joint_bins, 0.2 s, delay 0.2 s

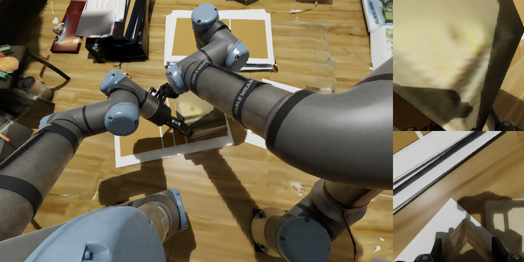R joints -52 -113 -100 -58 82 70, 571 -26 77, 7 -13 -99, -55 -84 7, 61. L joints -71 -84 -137 -74 58 56, 326 70 84, -16 -61 -77, -44 -65 61, 47. Camera 82 4 753, 35 4 -94, 5 -100 -3

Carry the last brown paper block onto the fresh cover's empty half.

113 135 118 131 128 126 62 105 117 137 137 125 117 18
